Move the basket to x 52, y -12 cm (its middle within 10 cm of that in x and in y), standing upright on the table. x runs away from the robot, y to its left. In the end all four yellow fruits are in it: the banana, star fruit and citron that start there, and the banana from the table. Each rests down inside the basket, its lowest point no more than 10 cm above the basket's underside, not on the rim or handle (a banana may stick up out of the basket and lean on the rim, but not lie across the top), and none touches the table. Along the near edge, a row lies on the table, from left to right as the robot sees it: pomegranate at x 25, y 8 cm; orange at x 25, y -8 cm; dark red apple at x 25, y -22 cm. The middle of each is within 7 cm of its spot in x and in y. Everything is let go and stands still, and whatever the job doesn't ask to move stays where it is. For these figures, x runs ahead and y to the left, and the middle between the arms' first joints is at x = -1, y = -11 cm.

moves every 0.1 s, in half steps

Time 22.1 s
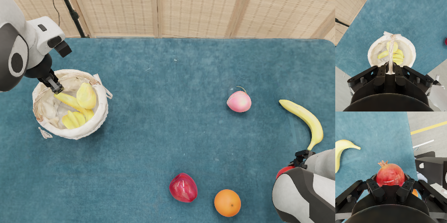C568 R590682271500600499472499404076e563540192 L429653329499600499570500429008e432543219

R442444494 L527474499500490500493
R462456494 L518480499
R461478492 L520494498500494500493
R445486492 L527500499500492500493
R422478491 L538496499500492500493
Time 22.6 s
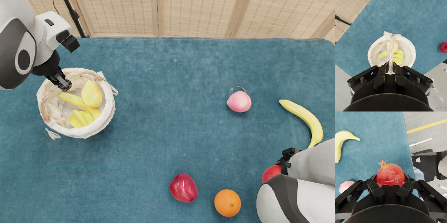C568 R577673271500600499473499404076e559540180 L436649328499600499575500434008e433542217

R448480492 L527494499
R454492491 L521498497500494500493
R443498493 L526500497500490500493
R420496492 L538502499500490500493
R446494493 L528500501
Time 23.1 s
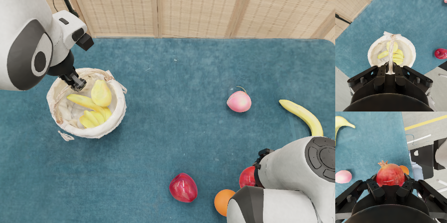C568 R561672269500600499473499404076e557540174 L444649328499600499579500439008e434542217

R452496492 L521500500502494499493
R443498493 L525502500500492500493
R422498491 L537502498500492500493
R448498492 L531502499500494500493
R452498492 L523500501500492500493
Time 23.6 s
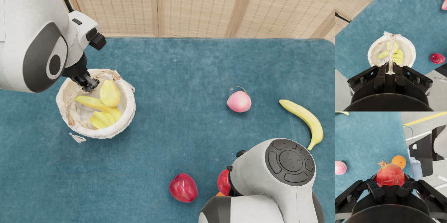C568 R547672268500600499473499404076e557541173 L450649327499600499583500444008e436542217

R443498493 L526500502500492500493
R422498491 L537502500500492500493
R447498495 L528502501500494500493
R452498497 L521502500500494500493
R443498497 L526500502500492500493
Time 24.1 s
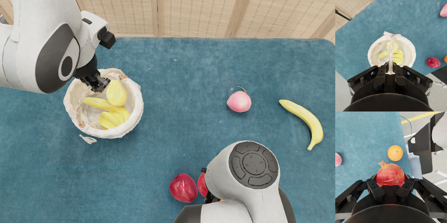C568 R533671267500600499473499404076e556540174 L457649327500600499587500450008e437543217

R421498493 L538502499500490500493
R447500495 L530502500500494500493
R453500498 L523502501500494500493
R445498496 L526500502500492500493
R423498493 L537502500500492500493
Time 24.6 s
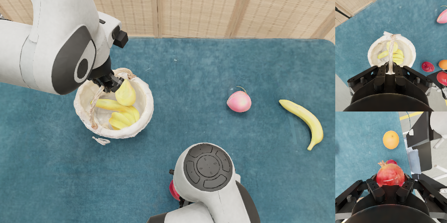C568 R516671266500600499473499404076e554540178 L465649327500600499590500456008e438543218

R447498495 L527502499500494500493
R453500498 L522502502500494500493
R443498497 L526500502500492500493
R423498493 L538502499500490500493
R450498496 L529502498500494500493
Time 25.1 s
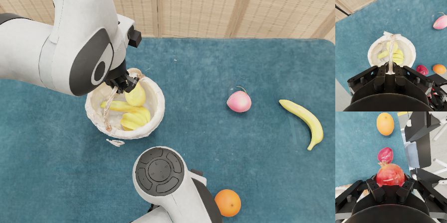C568 R500671264499600499473499404076e550540184 L473649326500600499593500462008e439543219

R456498499 L523502501501494502493
R446498498 L526500502501492502493
R424498494 L539502501500492500493
R450500496 L528502501500494500493
R457500501 L522502502500492500493
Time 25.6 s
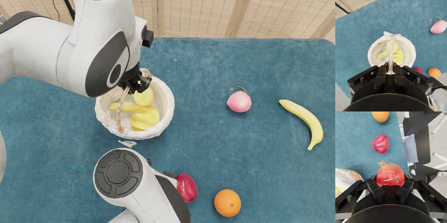C568 R486672263499600499473499404076e547540190 L479649326500600499595500468008e441544220

R447498500 L526500502500492500493
R425498496 L538500499500492500493
R451500498 L528502501500494500493
R459506500 L523502501500494500493
R449512499 L526502502500492500493
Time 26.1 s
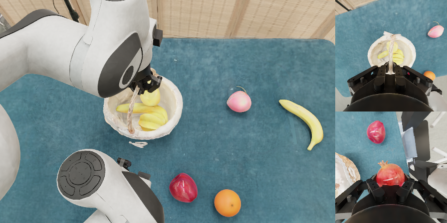C568 R472672262499600499472499404076e543542198 L486649326500600499597500475008e442544221

R426518495 L538502499500490500493
R452512499 L527502499500494500493
R465524503 L522506502500494500493
R462536501 L524510503500492500493
R445552496 L537516500500492500493
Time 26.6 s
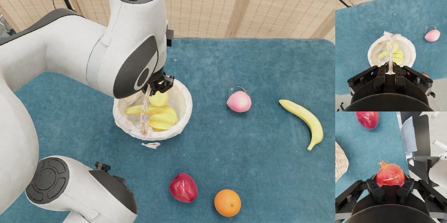C568 R458680260499600498473498404076e537546211 L494650325500600499598500482008e444545224

R465534503 L528512501
R482536508 L514516501500494500493
R487548505 L509522504500492500493
R481566499 L514530501500492500493
R484552504 L514524501500494500493
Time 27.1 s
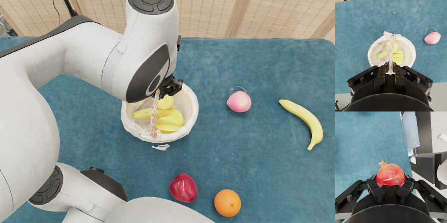C568 R452693260499600498472498404076e530553223 L498655325500600499599500488008e445547227

R493530508 L507516501503496501493
R497524504 L502512503503496501493
R502528503 L501514502
R501524506 L501512502500498500493
R501516506 L501508502
